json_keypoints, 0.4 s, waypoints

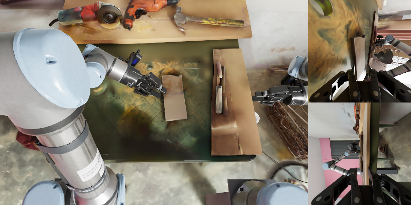R 390 -369 24, -1 100 0, 0 0 -100, 39. L 402 4 41, -25 -83 -50, -1 -52 85, 44. Camera 12 -6 839, 40 4 -92, 1 -100 -4
{"right": {"points": [391.5, -488.8, 24.8, 389.9, -368.7, 53.8, 389.9, -368.9, -5.0]}, "left": {"points": [432.9, 103.4, 101.3, 402.2, -12.3, 68.2, 402.6, 21.0, 13.4]}}

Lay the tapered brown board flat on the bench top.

{"right": {"points": [391.5, -493.9, 37.3, 389.8, -373.9, 66.1, 389.9, -374.0, 7.7]}, "left": {"points": [431.9, 118.4, 130.3, 401.4, 2.9, 96.8, 402.2, 35.9, 42.5]}}
